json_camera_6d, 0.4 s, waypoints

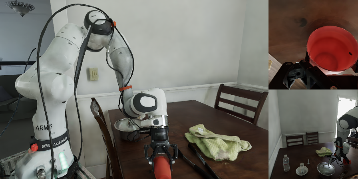R 114 330 594, 2 95 -32, 100 -2 -1, 70. Camera 498, -3 -98 -22
{"arm": {"position": [0.114, 0.330, 0.594], "rotation": [0.017, 0.324, 0.946, 1.000, -0.024, -0.010], "gripper": 0.070}}

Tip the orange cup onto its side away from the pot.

{"arm": {"position": [0.117, 0.332, 0.592], "rotation": [0.012, 0.332, 0.943, 1.000, -0.029, -0.003], "gripper": 0.030}}
